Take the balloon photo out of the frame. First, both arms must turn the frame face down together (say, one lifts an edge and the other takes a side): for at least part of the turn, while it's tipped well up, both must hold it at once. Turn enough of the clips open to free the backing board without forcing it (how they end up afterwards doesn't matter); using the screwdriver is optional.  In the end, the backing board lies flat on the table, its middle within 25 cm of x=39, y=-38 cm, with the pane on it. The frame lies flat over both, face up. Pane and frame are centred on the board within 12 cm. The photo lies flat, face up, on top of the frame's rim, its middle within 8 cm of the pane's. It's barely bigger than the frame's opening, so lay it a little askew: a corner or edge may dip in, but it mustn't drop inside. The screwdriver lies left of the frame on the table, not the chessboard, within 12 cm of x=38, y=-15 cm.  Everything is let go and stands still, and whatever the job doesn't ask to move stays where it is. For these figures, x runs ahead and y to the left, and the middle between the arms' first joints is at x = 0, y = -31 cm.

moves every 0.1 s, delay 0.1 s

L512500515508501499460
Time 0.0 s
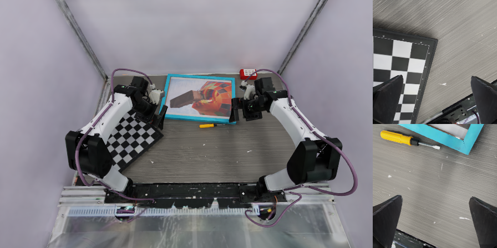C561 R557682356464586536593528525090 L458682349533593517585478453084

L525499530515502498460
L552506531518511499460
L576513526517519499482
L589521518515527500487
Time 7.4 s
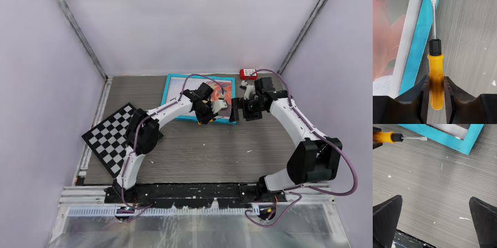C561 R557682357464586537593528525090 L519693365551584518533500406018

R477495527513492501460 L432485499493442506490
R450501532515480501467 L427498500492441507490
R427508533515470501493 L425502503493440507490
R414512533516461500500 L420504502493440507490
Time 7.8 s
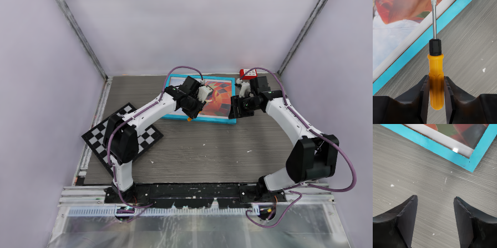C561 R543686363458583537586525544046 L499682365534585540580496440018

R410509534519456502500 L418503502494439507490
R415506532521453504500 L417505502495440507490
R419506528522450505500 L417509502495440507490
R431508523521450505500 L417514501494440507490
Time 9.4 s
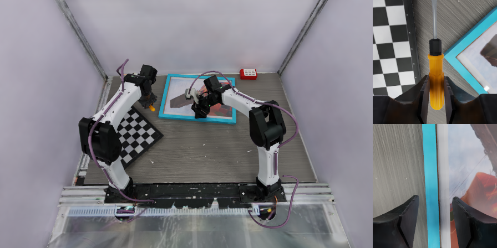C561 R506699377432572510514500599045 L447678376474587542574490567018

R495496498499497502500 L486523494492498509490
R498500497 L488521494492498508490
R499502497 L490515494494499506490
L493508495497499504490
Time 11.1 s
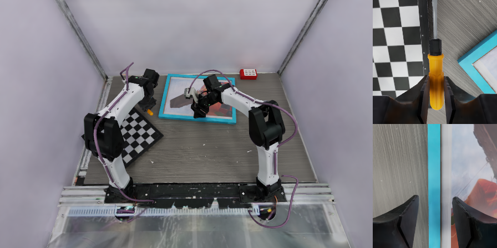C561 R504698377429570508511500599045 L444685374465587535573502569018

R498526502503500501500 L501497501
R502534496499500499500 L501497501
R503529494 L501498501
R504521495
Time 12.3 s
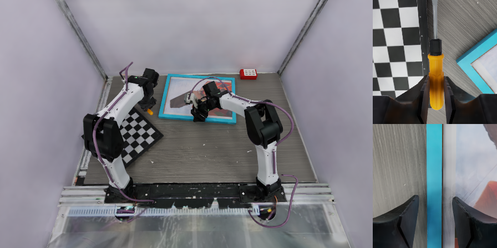C561 R504708376429570508511499599045 L444684374465587536573500569018

R502502498
R502502498
R502502498
R502501498
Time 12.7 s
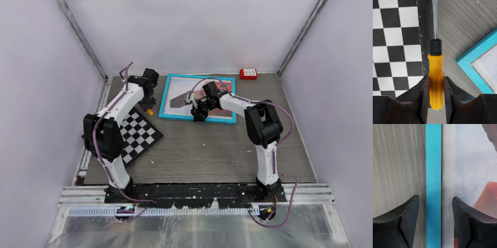C561 R504708376429570508510499599045 L444684374466587536573500569018

R502501498
R502501498
R502501498
R502501498
R503504497
R503507497
R503507497
R503506497497500498500
R503506497497501498460
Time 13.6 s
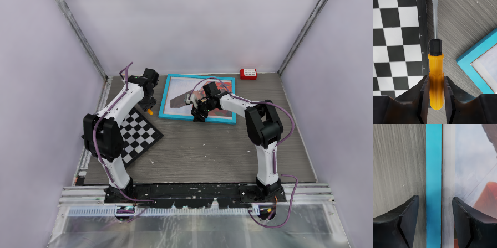C561 R504708376429569509510498599039 L444684374466587536573500569018

R503506497497501498460
R502506497497501498468
R503507499497501498481
R503506499498501498481
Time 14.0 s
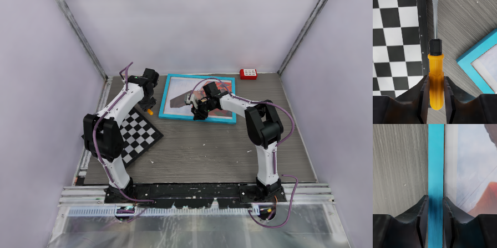C561 R504708376429569508510498600019 L444684374466587536573500569018

R502506500498501498481
R508511485490501495490
R514515470483500493490
R508498486487501496490
R502480503493501500490
R500480504494501501490
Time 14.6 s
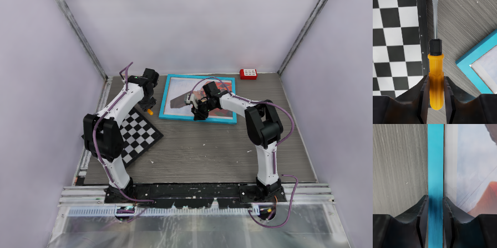C561 R505708375431572505509502600020 L444684374466587536573500569018

R498481503496501502490
R498483502498501504490
R498484502499501504490
R497484502499501504490
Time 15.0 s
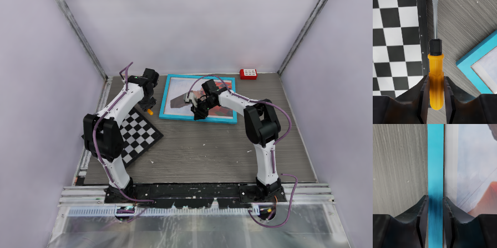C561 R505707375432573503509504599020 L444684374466587536573500569018

R497484503499501504490
R497484503499501504490
R497486503500501505490
R496488503500501505490
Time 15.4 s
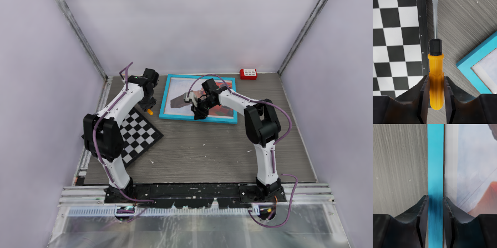C561 R505706375432574502509506599020 L444684374466587536573500569018

R496490503501501504490
R496490503500501504490
R497491502500501504490
R497491502501500503490
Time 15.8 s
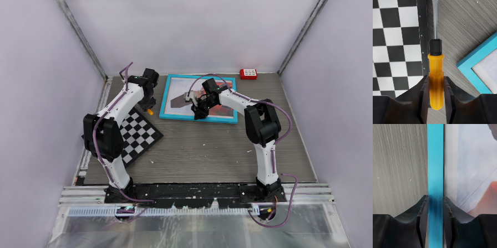C561 R505705375431573502510507599020 L444684374466587536573500569018

R497493502
R497493502
R497494502
R497494502
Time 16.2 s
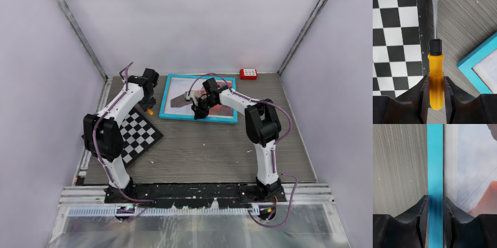C561 R505705375431572502511508599020 L444684374466587536573500569018

R498495502
R498495501
R498495501
R498496501
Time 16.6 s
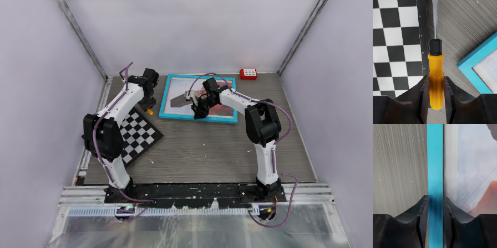C561 R505705375430572502511508599020 L444684374466587536573500569018

R498497502
R499498502
R499498502
R499498502
R499498502
R499498502
R499498502
R499498502
R499499502
R499499502
R499499502
R499495497499502501490
R499490492497505502490
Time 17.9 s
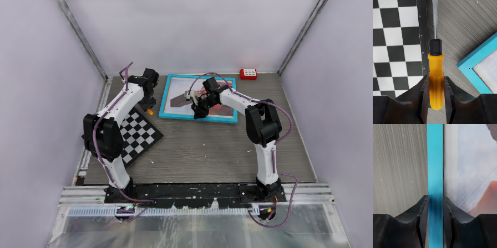C561 R505704375430571502511508599020 L444684374466587536573500569018

R495481484497510504490
R492474478497514505490
R497479467494519504490
R501485462493523502490
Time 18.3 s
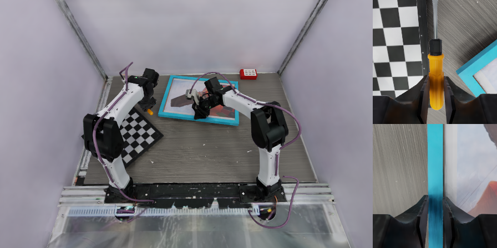C561 R505695365427568505520514597020 L444684374466587536573500569018

R506494468494526501490
R509498477494529499490
R509501488494531499490 L501499505502499499490
R509504494495532498490 L503497510505499498490
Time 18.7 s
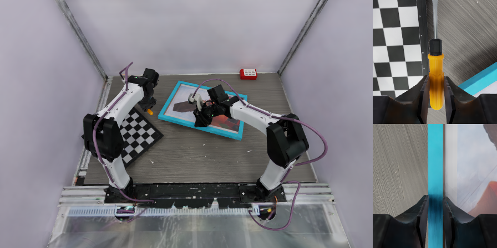C561 R506689353427567515537520591020 L444684375466587536573500569018

R510506499495533498490 L509504518507499497490
R512507502494534498490 L516511524510498496490
R511507508494535498490 L521530522507499497490
R511508513494537498490 L524549517503500498490
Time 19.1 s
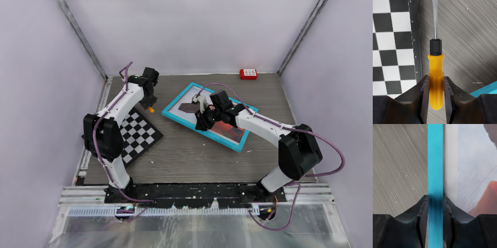C561 R508686350431567528556525579020 L446686380468585542571493570018

R504509516494537498490 L522563507498501500490
R500510518494537498490 L520564501497501501490
R492510520495536498490 L514553497497501501490
R486508523495536499490 L509543496498500502490
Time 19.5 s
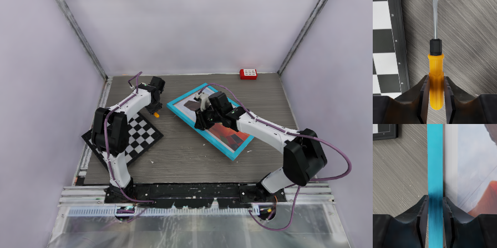C561 R506685350437567539570528565020 L449703379467587537572497569018

R484505528495537500490 L506530496498500502490
R483506532495537500490 L505524495
R488508535495537499490 L504516495498501502490
R492509536495537499490 L504512494498501502490
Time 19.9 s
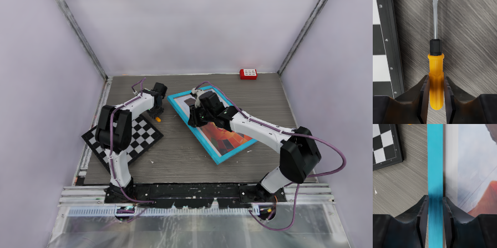C561 R498680354444566549581534547020 L449709378467587536572499570018

R497508536495536500490 L499509480491501505518
R501508536495536500490 L493509466484501507518
R508507535495537501490 L516482496497505496517
R512506535495537502490 L540453533513510484500
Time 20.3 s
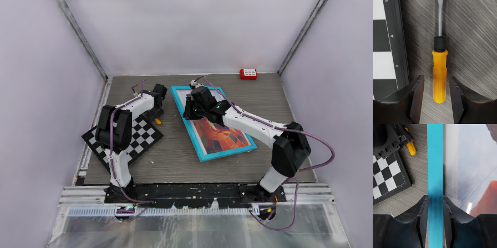C561 R494675362452566559588540526020 L448710374465589530572505569035

R506501533495536504490 L537432533521512469500
R497496532496535506490 L525421516524513459500
R481485531498530511490 L506416492522513455500
R468477528500525515490 L493416484521512453500
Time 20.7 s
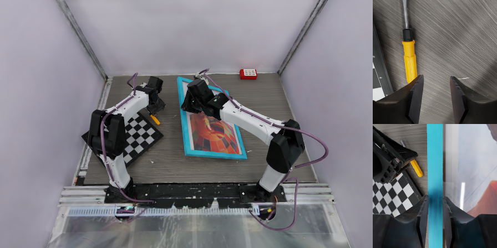C561 R490666369460563567585552502020 L452688378500586551569463562035

R465468522502519519490 L497419486522513454515
R465459519503516523490 L503425484522515455515
R473454517505512525490 L507425483524515457510
R478449516506510528490 L507420484526514458500
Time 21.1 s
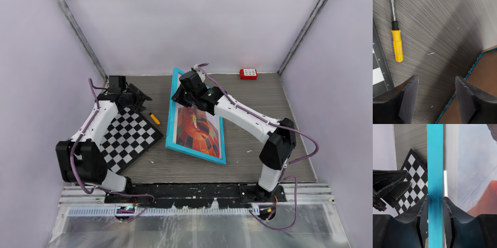C561 R481654370455555570575566496020 L446669374530569566551431550049

R491447513507507529490 L510420483526512459500
R503440510508506532490 L512421482525511461500
R519437507509506535490 L520432479522509463500
R533440507509506534490 L525440478520508465500
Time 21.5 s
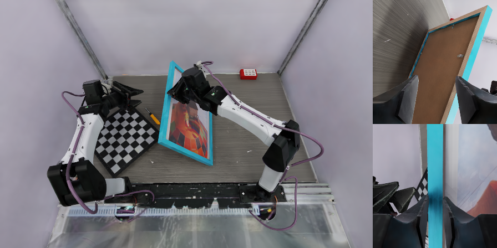C561 R482643368442542570557582497020 L446648369552535578519406530049

R542455508507508529490 L535447480521508468500
R544466510507508525490 L540449483523507471500
R539477511506508521490 L549451486525508474500
R533483511505508518490 L557453487526508475500
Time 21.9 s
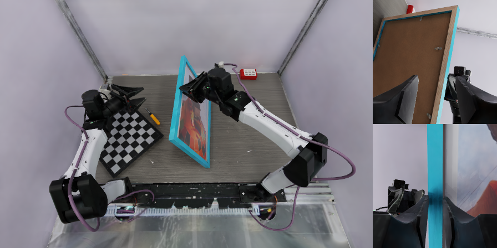C561 R497637367439532573543590496020 L458640364562508578493401515049

R523488513504507515490 L558458490524507477500
R516491514503507512490 L557464492522506478500
R508493515503507510490 L553481498514505481500
R503494515502507509490 L549495501507504484500
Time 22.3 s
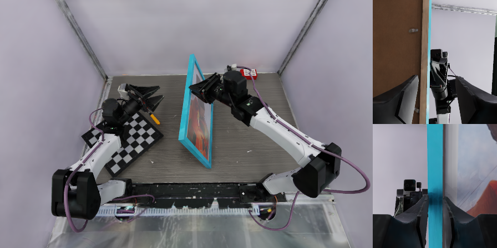C561 R502636366438528573538592496019 L475635362568487572478402503049

R501494516502507508490 L537503503502503489500
R501495516502507508490 L528507503500502492500
R501494516502507508490 L515502501501501495500
R501495516502507508490 L508498499502500496500
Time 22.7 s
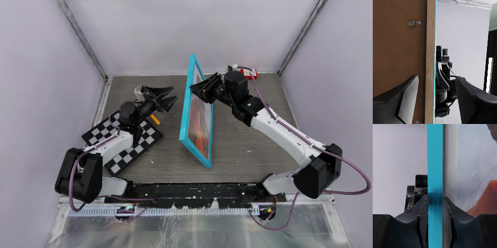C561 R502636367438527574537593496019 L485639364569484570471405507049

R501495515502507507490 L505496497503500497500
R500495513502506506490 L504496497503501498500
R500496511502504504490 L505498496503501499500
R499498509502503502490 L506499496
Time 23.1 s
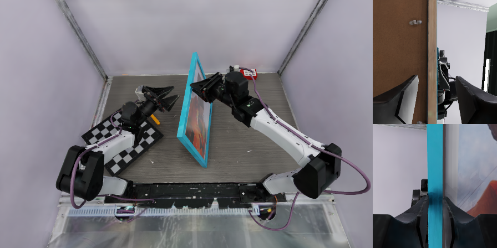C561 R503635369440524577531595495019 L485638364568482571470405505049

R499499506 L505500496
R499499503 L503501498
hold
hold
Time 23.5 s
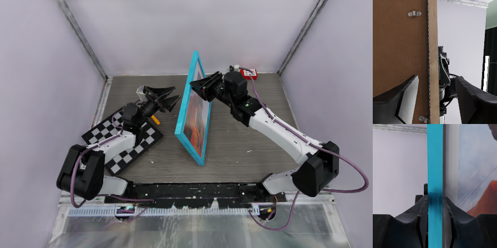C561 R503635370441523577530595495019 L486637363569480570469405504049

hold
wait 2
L511500503499501505500
L522499507498501510500
L534494502499503510500
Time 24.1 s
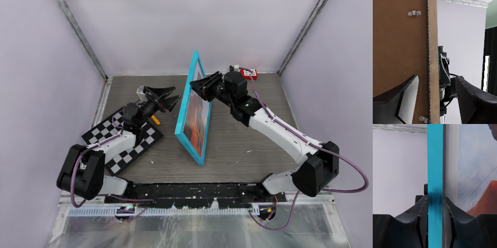C561 R503635370441523577530595495019 L488638363570483569471404505049

L541485497502504507500
L532488495502503504500
L521493498501501503500
R498499498 L515492496502503502500
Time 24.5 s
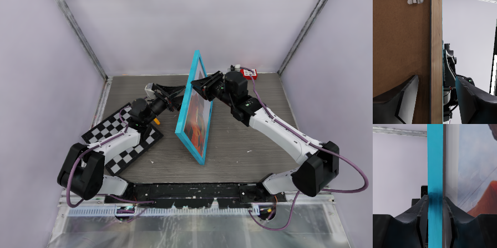C561 R504635372444523579531595495020 L496636363570486570475403506049

R496499496 L513491495502504502500
R496499496500497500490 L513490493503506502500
R495499496500497500490 L514489491503507502500
R496499496500497500490 L510489492504507501460
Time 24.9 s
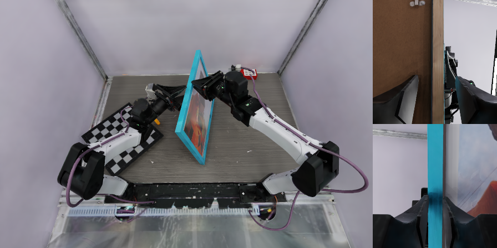C561 R504635372444523580531595495019 L497637364570486570476403506049

R496499496500497500490 L506490492504507501460
R496499496500497500490 L502489493504506501462
R496498496500497501490 L499494494502506502485
R496498496500497501490 L499494494502506502485
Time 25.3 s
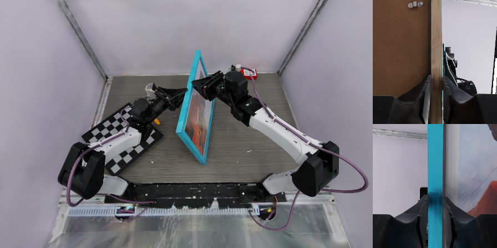C561 R504635372444523580532595495019 L497636364570486570475403505015

R496498496500497501490 L500494493502506502485
R496498496 L502494492502507502490
R497498497 L502494492502506502490
R497498497 L502494493502506502490
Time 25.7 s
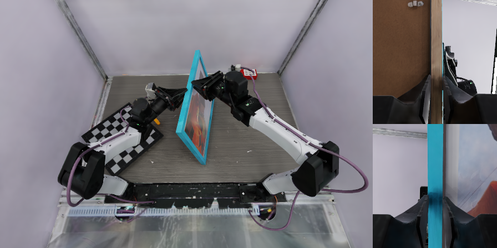C561 R504635371443523579532595495019 L496636364570486570476403505015

R497499497 L502495493502506502490
R497498497 L502495493502505502490
R498499498 L503495494502505501490
L503495495501503501490
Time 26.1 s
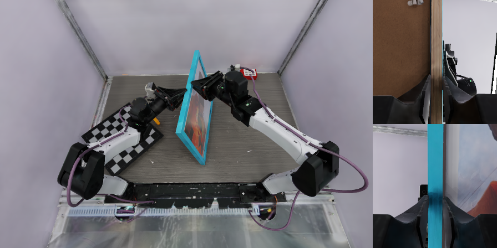C561 R503635371442523578531595496019 L496636363572486568476403505015

L502496497
L503496498
L503497498
L503497498
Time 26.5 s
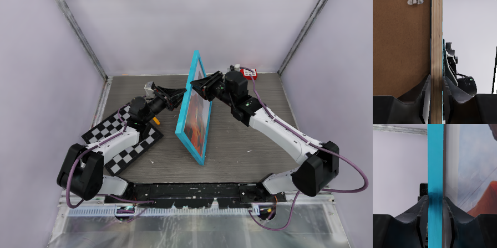C561 R503634371441523578531595496019 L496636363573487567477403505015

L503497498
L502497498
L502497499
L502497499
L502497499
L502497498
L502497498
L502497499
R500494500500501502490 L502502500498501501490
R500487500501501503490 L501506501496502504490
R499479499502501507490 L500504500495502505490
R497472499503501509490 L498502498495502507490
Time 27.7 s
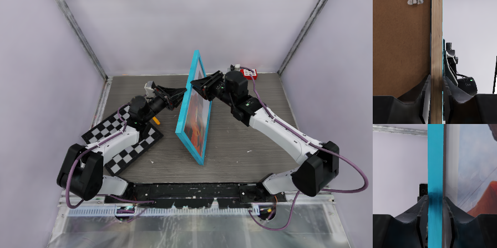C561 R504634371442522578530595495019 L496635363573488567479402506015

R495467497505501512490 L496501496496502508490
R494463496507501515490 L495501494497503510490
R494461495508501517490 L494503493498503511490
R495461494509502520490 L494506492497504513490
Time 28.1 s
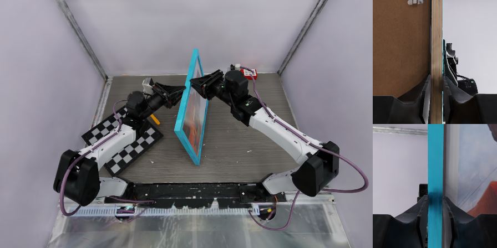C561 R502630371440518578523597496019 L494631363573493568486401505015

R497465493509502521490 L495510490497505514490
R498468492509503523490 L495513489497505515490
R499470491509503523490 L495514489497505514490
R500471490509503523490 L495514488498505514490
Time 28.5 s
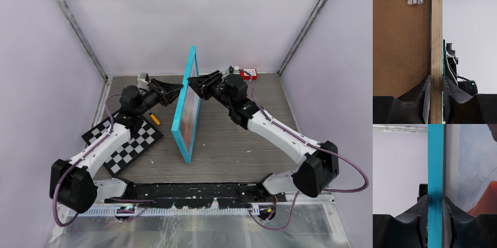C561 R499628369438506579510600500019 L491628361574501567499400502015

R501473490509504522490 L495513489499505513490
R501475490508503521490 L495511489499505512490
R502480491508503520490 L496511490500505510490
R502485491507503519490 L496510491500505509490
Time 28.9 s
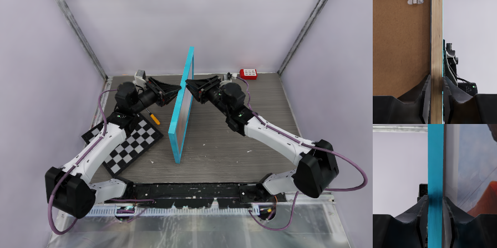C561 R497629366439496579498600503019 L490628359574507567511401498015

R501493492505503516490 L496511493501504507490
R500499494503502514490 L496510494501504505490
R499507496500501510490 L496514496499502503490
R498517498498501507490 L496518497498502502490
